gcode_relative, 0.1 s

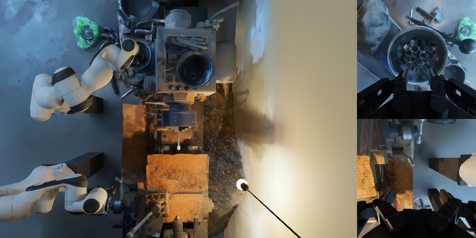R 321 -253 309, -5 1 -100, -100 1 5, 85. L 459 567 47, -1 10 -99, -74 67 7, 36. Camera 689 141 1981, 3 0 -100, 100 1 3

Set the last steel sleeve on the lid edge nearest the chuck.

T2 G91 G1 X-0.4 Y3.0 Z-6.5 A0.1 B0.2 C0.1 S36.3
